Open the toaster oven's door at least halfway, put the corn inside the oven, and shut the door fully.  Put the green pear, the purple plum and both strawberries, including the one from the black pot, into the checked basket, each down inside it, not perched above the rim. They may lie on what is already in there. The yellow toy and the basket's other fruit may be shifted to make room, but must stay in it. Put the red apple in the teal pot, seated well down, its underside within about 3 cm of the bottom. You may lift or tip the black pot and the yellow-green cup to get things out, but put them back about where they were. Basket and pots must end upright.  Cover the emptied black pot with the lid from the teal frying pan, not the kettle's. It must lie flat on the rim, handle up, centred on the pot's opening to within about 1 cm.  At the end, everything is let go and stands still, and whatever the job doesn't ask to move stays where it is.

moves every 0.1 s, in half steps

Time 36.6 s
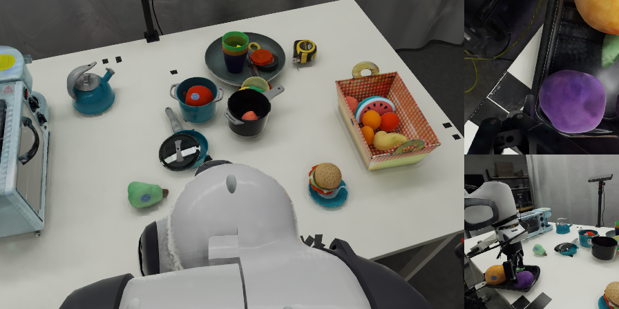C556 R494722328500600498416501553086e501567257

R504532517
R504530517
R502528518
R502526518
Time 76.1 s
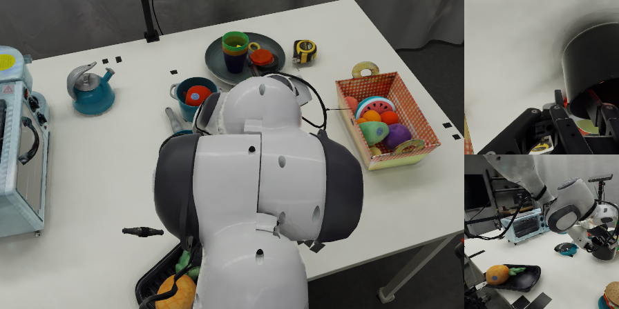C556 R523713429505583556405486529030e506598303

R503518520
R503518520
R503518520
R504516518
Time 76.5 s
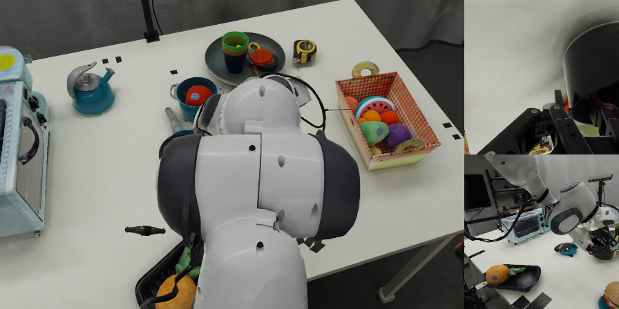C556 R523716430505583556405486529030e507600305

R503510516
R502506511
R501502509
R502502507
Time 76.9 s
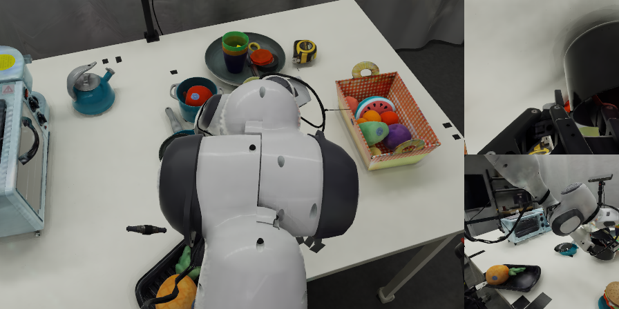C556 R523717431505583556405486529030e507601306

R502500505503500499470
R500502504503500499470
R501502503503500499474
R501500503503500499484
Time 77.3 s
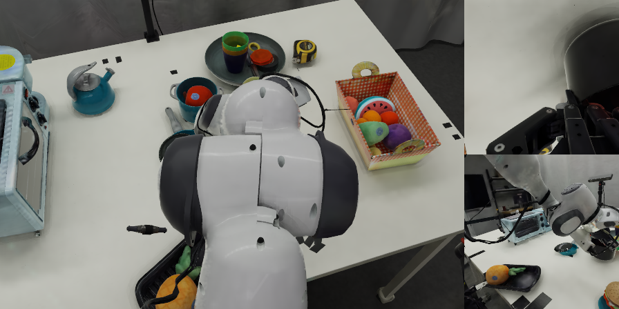C556 R523717432505582556405486529006e507602306

R501500503503500499494
R502500501503500499494
R502500501503500499494
hold
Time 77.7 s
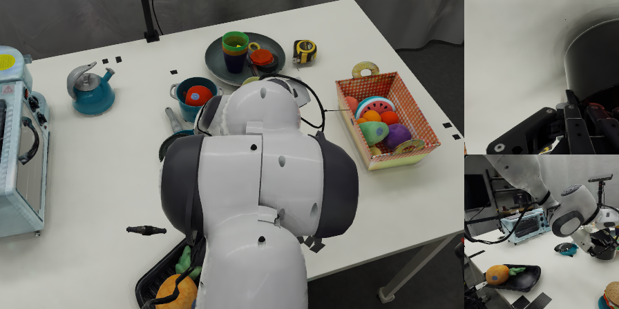C556 R523717432506582558405486529006e507602307

hold
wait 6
R497488486496498499494
R495478474496496499494
R490466447485488494494
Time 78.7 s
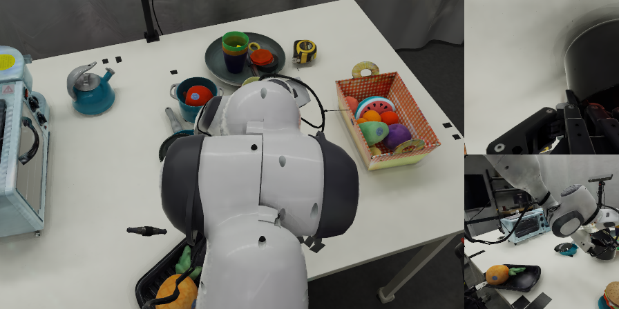C556 R523717432506582558405486529006e507601306

R485452422476480491494
R487452420476480491494
R486446412471476487494
R483450404465472485494
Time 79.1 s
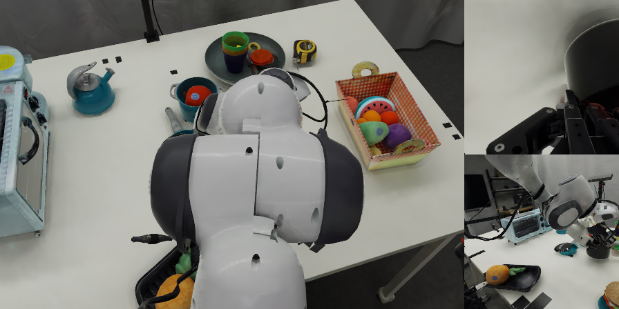C556 R522712425505587550402494519006e505595301

R482456401461468479494
R481458403459466478494
R483460410460466476494
R486464418460466474494
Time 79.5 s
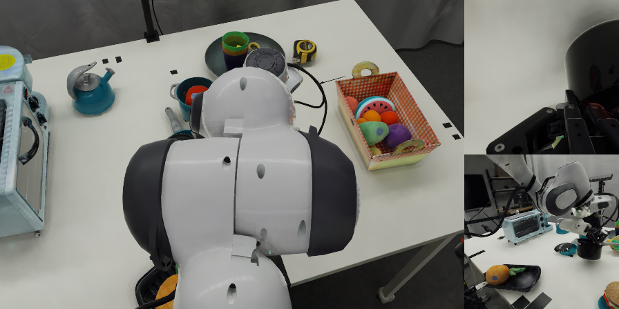C556 R519709415508594534400508502006e501588295

R488468429463466473494
R489470438464466471494
R489472449466464470494
R491472460467464468494
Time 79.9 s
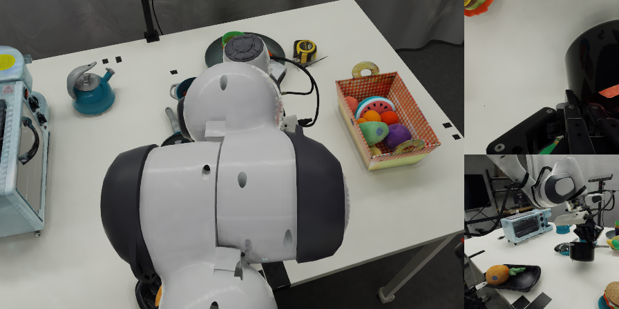C556 R517707407517596520404521481006e498586293

R491474473468466466494
R493476480470466467494
R493478489473466464494
R493484495474466462494
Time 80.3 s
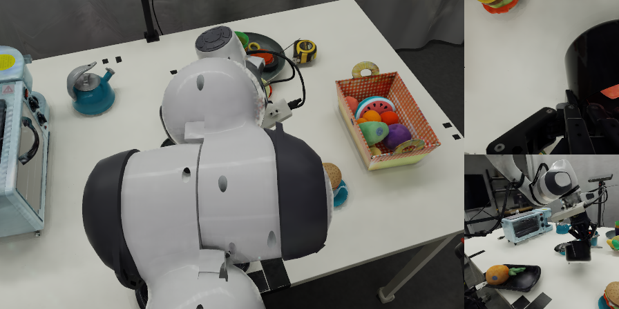C556 R515706404530595512414532461006e494586292

R496492500474466460494
R493496506477466459494
R492498510479466458494
R492498510480466456494
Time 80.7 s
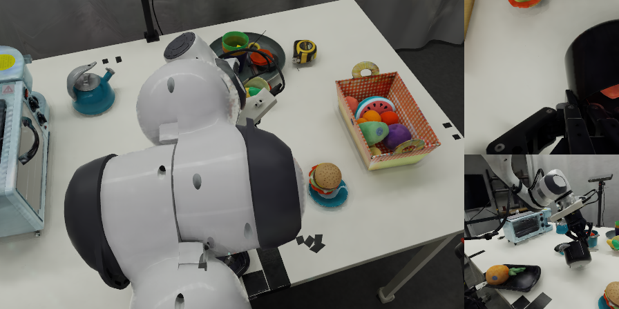C556 R513707404546588510430542442006e488589294

R491496512483466455494
R491494514485466456494
R491492514487468455494
R491490514490468453494
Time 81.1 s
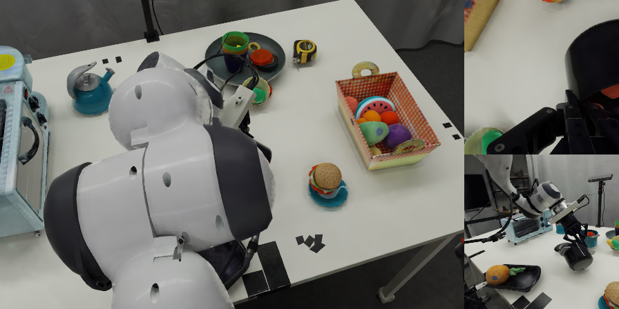C556 R510710405561578515453550428006e482592296

R491490514492468452494
R489490513495470451494
R488490510499474451494
R488490508502476449494
